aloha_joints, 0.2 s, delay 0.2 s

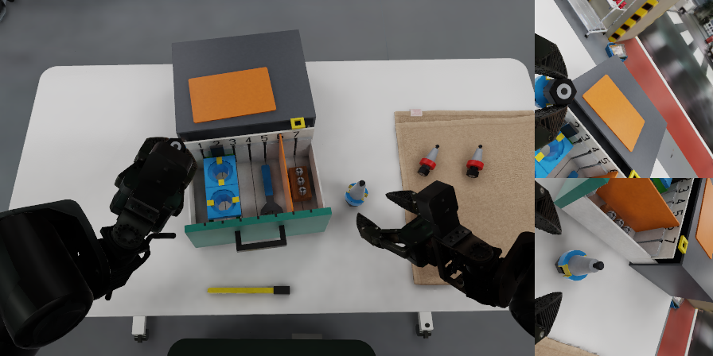R joints -63 -75 102 -118 -71 5 -17, 443 -201 75, 64 42 -64, 55 -84 0, 67. L joints -18 33 -17 -143 51 86 38, 491 155 228, 84 -10 -53, -36 -84 -41, 29. Camera 174 -3 850, 39 1 -92, 0 -100 -1
[-0.319, 0.569, -0.304, -2.492, 0.897, 1.503, 0.671, 0.31, -1.095, -1.303, 1.774, -2.059, -1.237, 0.094, -0.298, 0.70]

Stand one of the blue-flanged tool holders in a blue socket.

[-0.246, 0.214, -0.174, -2.416, 1.136, 1.556, 1.095, 0.00, -1.095, -1.303, 1.774, -2.059, -1.237, 0.094, -0.298, 0.70]
